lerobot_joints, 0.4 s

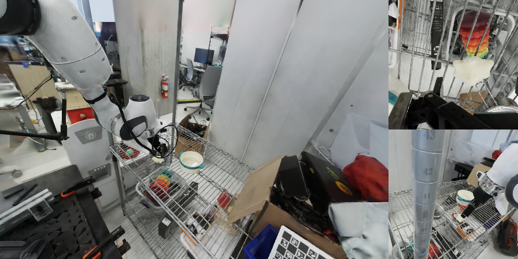R joints 4 40 7 -116 -5 171 -7, 640 134 70, 24 9 -97, -35 94 0, 88. Camera 318 -395 587, 65 58 -49, 71 -69 12
{"j1.pos": 4.0, "j2.pos": 39.9, "j3.pos": 6.6, "j4.pos": -115.9, "j5.pos": -4.8, "j6.pos": 171.0, "j7.pos": -7.4, "grip.pos": 100}

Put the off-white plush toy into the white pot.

{"j1.pos": 6.5, "j2.pos": 46.6, "j3.pos": 4.7, "j4.pos": -109.7, "j5.pos": -4.4, "j6.pos": 171.8, "j7.pos": -5.5, "grip.pos": 100}
